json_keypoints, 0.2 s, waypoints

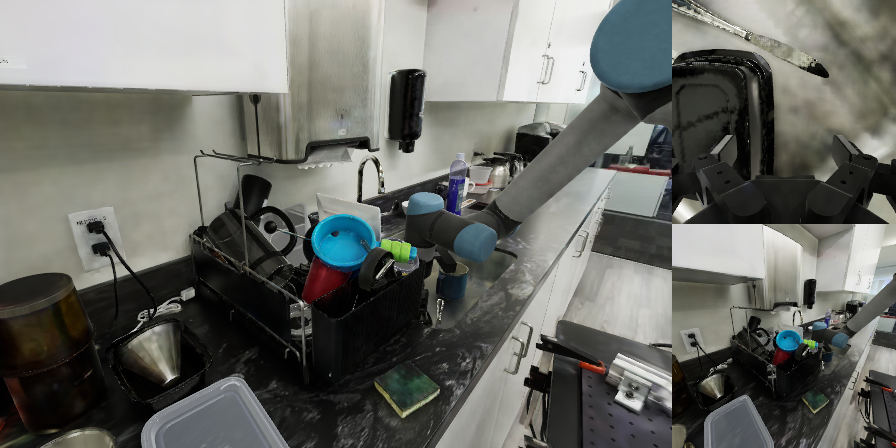R 632 20 102, 8 -7 -99, -74 66 -11, 85. Camera 282 675 588, 64 -68 -34, -73 -69 0
{"arm": {"points": [622.3, 28.4, 221.2, 670.8, -15.3, 107.7, 593.3, 54.4, 96.2]}}

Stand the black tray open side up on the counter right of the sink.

{"arm": {"points": [622.2, 28.4, 220.9, 669.4, -14.1, 107.2, 594.4, 53.4, 96.1]}}
